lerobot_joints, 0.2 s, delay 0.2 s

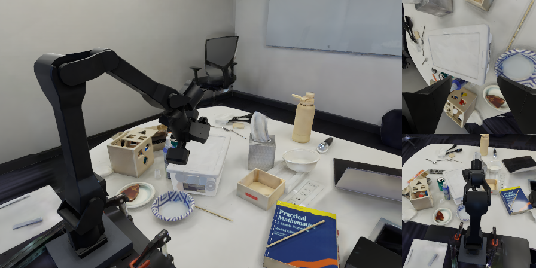R joints 5 94 54 -20 -14 68, 378 77 247, 47 29 -83, -72 -42 -55, 70. Camera -104 -474 646, 63 64 -44, 70 -72 -3
{"j1.pos": 4.9, "j2.pos": 93.7, "j3.pos": 54.4, "j4.pos": -20.3, "j5.pos": -14.4, "j6.pos": 68.4, "grip.pos": 81}

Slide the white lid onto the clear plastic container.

{"done": true}
